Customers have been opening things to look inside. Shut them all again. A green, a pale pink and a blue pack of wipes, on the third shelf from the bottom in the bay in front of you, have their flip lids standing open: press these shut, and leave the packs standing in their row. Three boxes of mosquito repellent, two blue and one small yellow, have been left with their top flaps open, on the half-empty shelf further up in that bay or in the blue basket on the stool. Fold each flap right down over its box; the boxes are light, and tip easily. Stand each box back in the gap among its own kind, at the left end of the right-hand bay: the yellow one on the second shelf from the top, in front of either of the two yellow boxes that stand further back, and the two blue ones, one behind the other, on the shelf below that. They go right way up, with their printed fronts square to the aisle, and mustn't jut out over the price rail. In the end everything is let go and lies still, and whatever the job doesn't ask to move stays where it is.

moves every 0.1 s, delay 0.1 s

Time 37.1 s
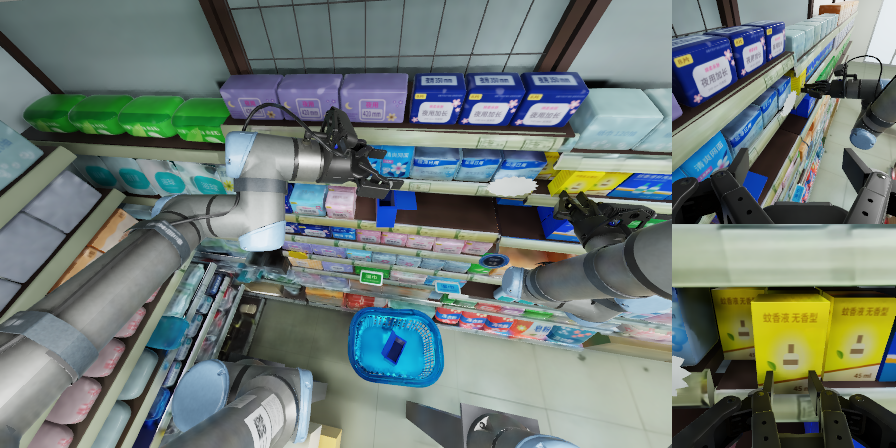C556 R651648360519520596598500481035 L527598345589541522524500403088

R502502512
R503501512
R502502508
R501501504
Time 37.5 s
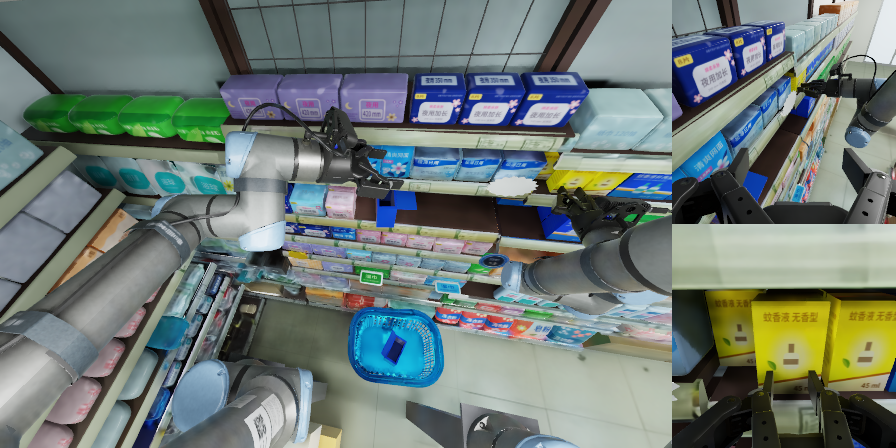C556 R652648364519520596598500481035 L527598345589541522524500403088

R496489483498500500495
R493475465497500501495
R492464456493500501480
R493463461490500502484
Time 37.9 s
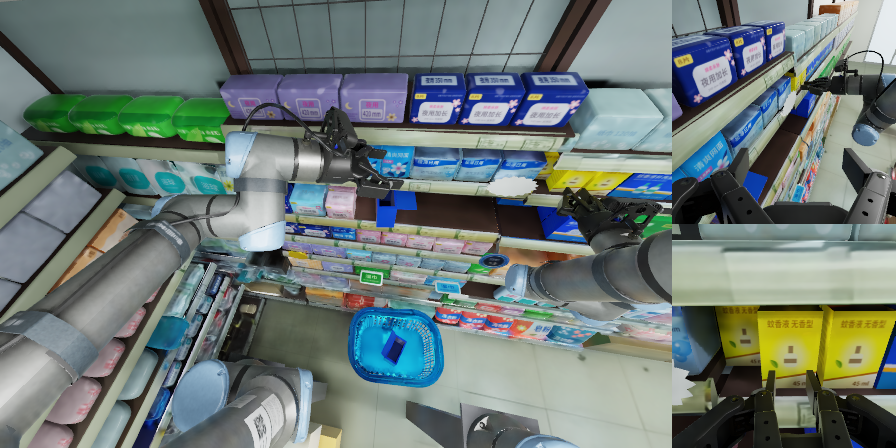C556 R650643357518523595598500481031 L527598345589541522524500403088

R493464464488500502470
R493464464489500502484
R496477476493500501485
R498489489497500500500
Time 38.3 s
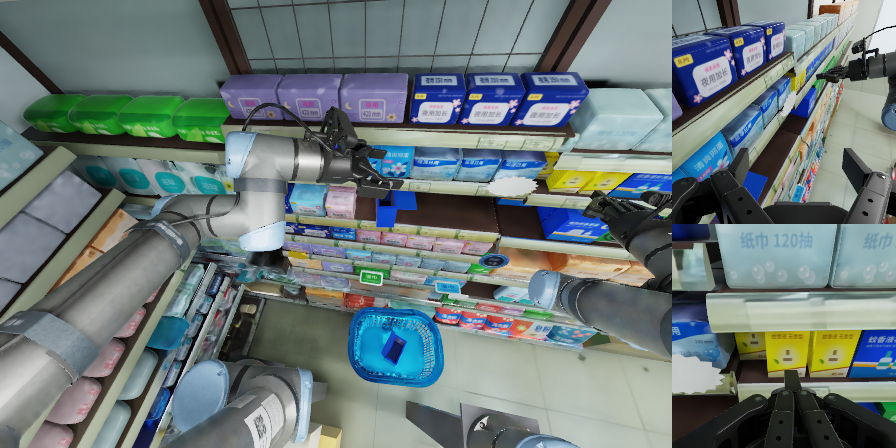C556 R648631345518536592598500481000 L527598345589541522524500403088

hold
hold
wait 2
R501504501
R502513503
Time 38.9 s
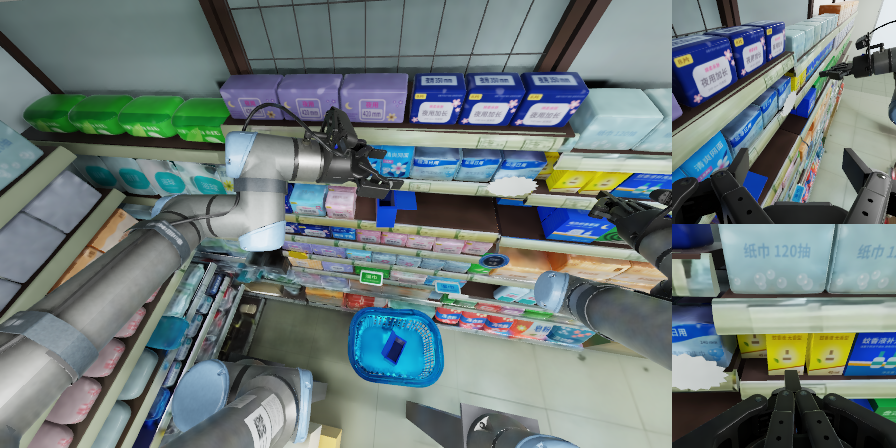C556 R647629343518537591598500481000 L527598345589541522524500403088

R505526506499500501500
R507541508498500501500
R509554508497500501500
R508567506496500500500
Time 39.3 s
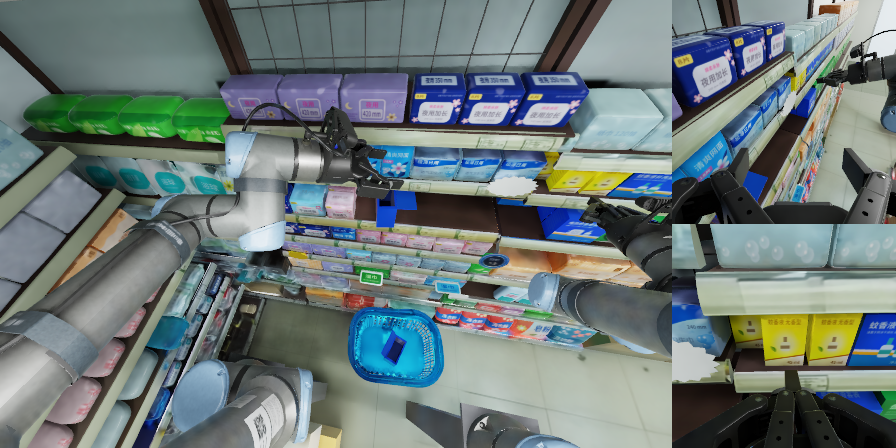C556 R649640345517539590598500481000 L527598345589541522524500403088

R508576503496500500500
R506584498495500501500
R505589491495500501500
R501592483495500501500
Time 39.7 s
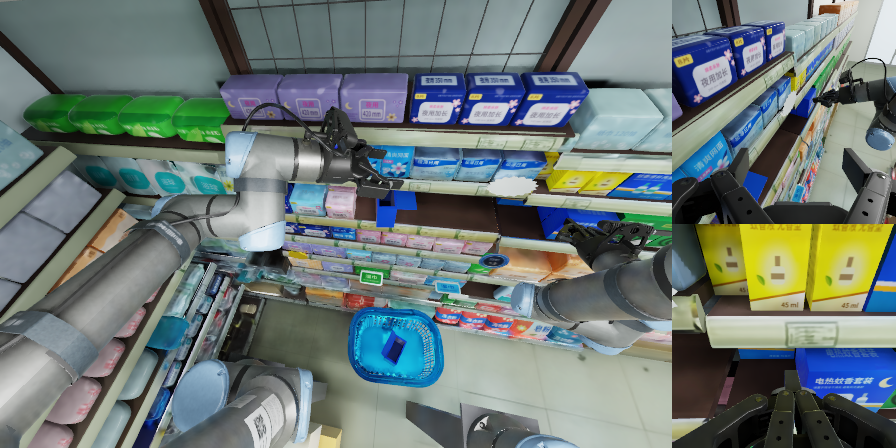C556 R651667346517544588598500481000 L527598345589541522524500403088

R498592476496500501500
R494589470496500501500
R491584465495500501500
R489577462495500501500
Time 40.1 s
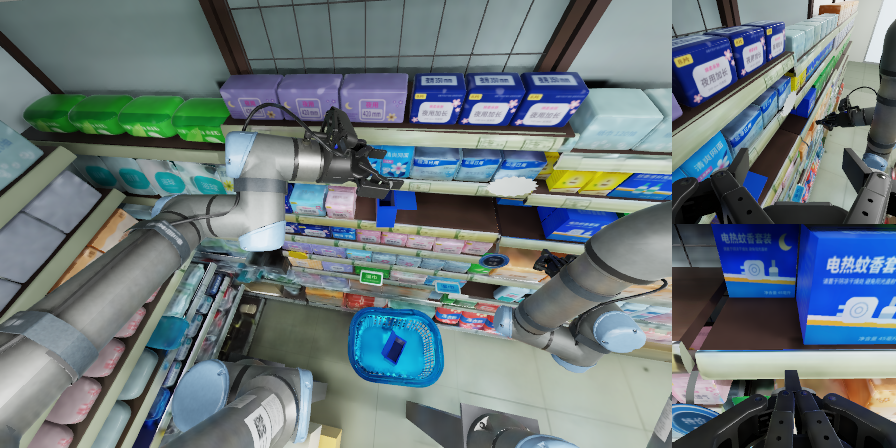C556 R650699337517549586598500481000 L527598345589541522524500403088

R488567461496500501500
R488557462497500501500
R488545466
R491533473498500501500
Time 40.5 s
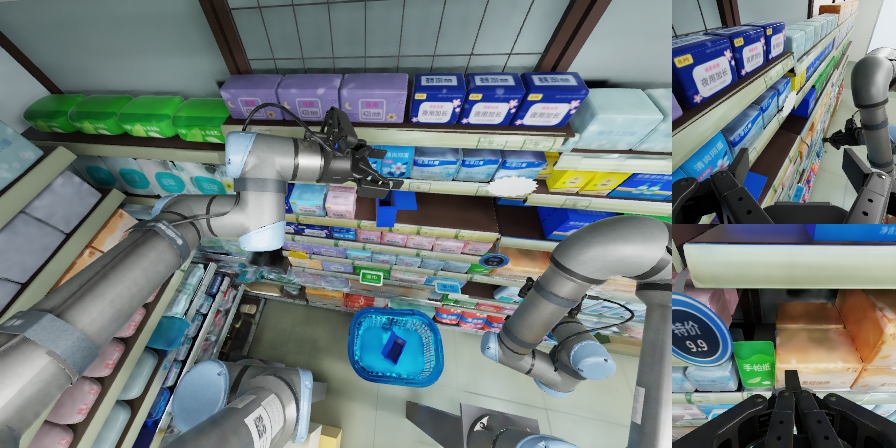C556 R646723324516553583598500481000 L527598345589541522524500403088

R494519484
R498509493
R499502498
hold
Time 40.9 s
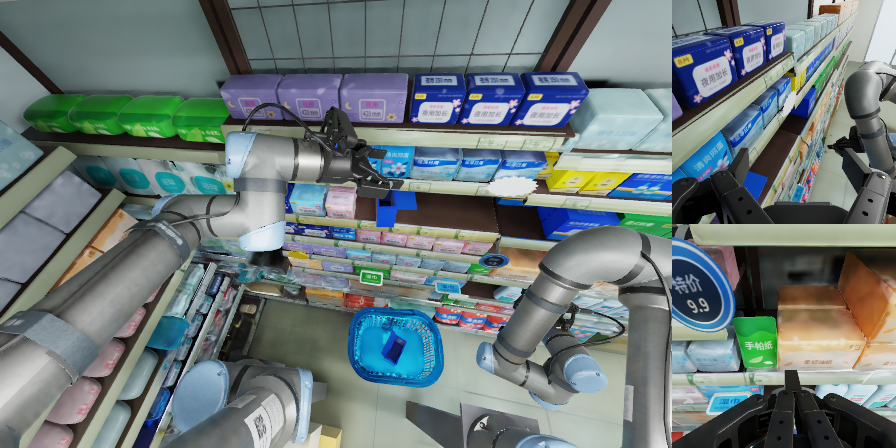C556 R644729318516554582598500481000 L527598345589541522524500403088

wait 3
R498508505
R490530519498500501500
R478560537496500502500
R463588550493500503500
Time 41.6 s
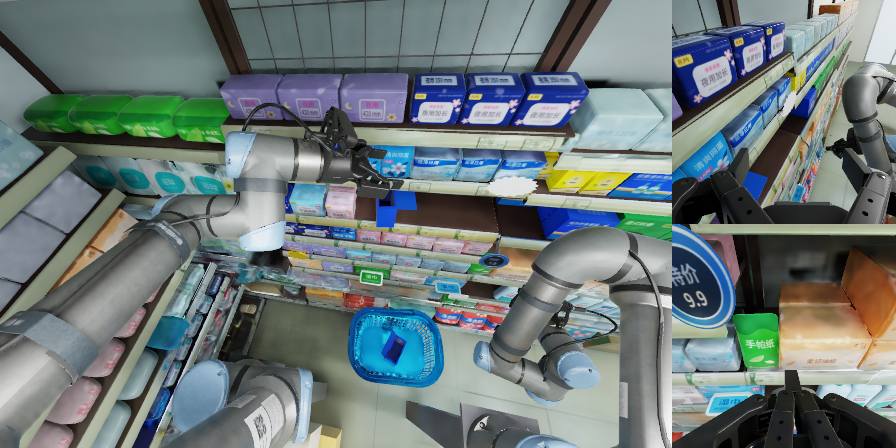C556 R642735322515555582598501481000 L527598345589541522524500403088

R451604553493500503500
R441610548493500502500
R437606539495500500500
R440594527496500499500
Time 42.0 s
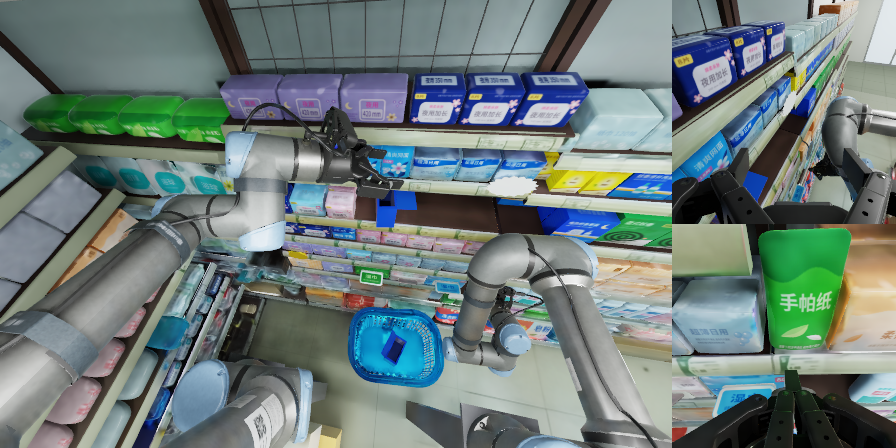C556 R625771340514562577598502481000 L527598345589541522524500403088

R451573517
R468547508
R486521503
R497506500
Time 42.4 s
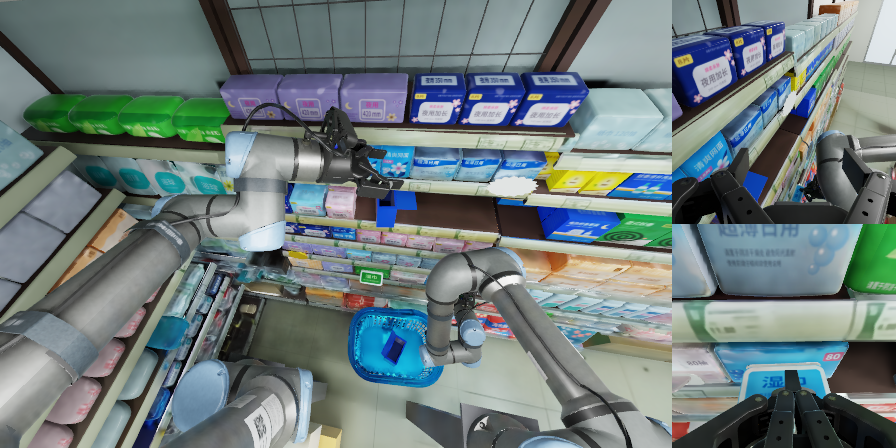C556 R609796346514564576598501481000 L527598345589541522524500403088

hold
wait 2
R501504505
R501507510
R501506509
